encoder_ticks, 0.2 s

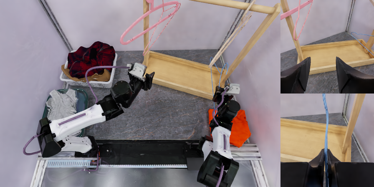R joints -27 46 13 33 -19 0, 301 -393 193, 99 -14 0, -14 -99 0, 4. L joints -60 72 61 17 -29 3, 285 -8 370, 86 -50 8, -51 -86 0, 46. Camera -162 1 967, 49 4 -87, 1 -100 -4
1739,2573,2193,2425,1836,2050,4,1370,2871,2740,2241,1719,2082,46

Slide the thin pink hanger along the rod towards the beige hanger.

1739,2573,2193,2425,1836,2050,0,1477,2844,2710,2188,1845,2057,50
